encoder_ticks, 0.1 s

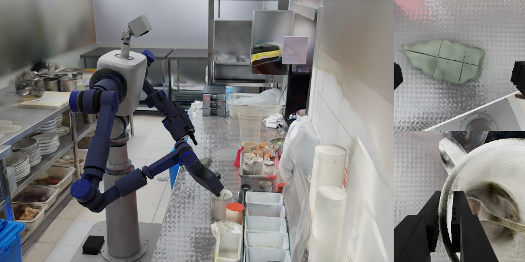R joints -78 39 97 -122 68 82 -15, 474 -398 77, 43 36 -83, 64 -77 0, 7. L joints 35 102 -9 -110 -12 112 -70, 328 -9 116, 50 -19 -84, -35 -94 0, 82. Camera 539 -1776 843, -10 93 -34, 99 10 0
1161,2489,3155,658,2822,2987,1872,7,2451,3209,1947,799,1907,3326,1247,82

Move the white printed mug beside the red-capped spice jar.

1160,2489,3155,659,2822,2985,1871,36,2451,3207,1947,801,1907,3325,1247,82
